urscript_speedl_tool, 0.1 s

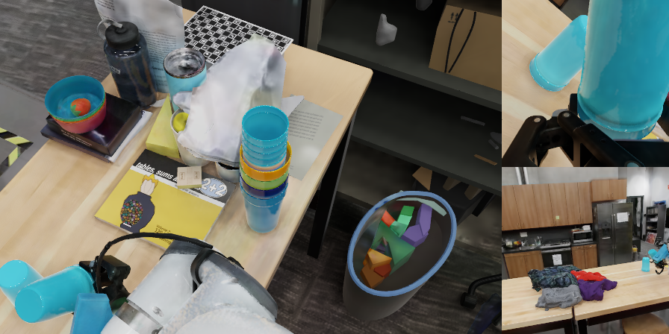R -277 784 319, -72 40 57, 24 -63 74, 74. Camera 910, 0 82 58, 100 0 0

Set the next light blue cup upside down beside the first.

speedl(in_tool([-0.058, -0.082, 0.077, 0.29, 0.08, 0.59]), a=5)
rq_move(101)
